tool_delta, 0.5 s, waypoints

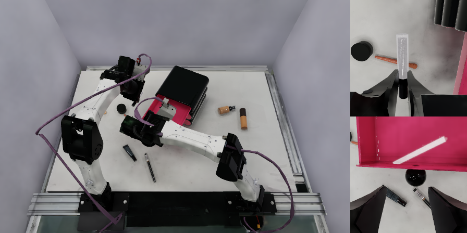R -92 788 398, 7 74 67, 86 30 -42, 58. L -180 800 576, 21 87 44, 90 0 -43, 14. Camera 965, 0 86 51, 100 0 0

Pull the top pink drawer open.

R469515466502498470501 L500500500500500500486
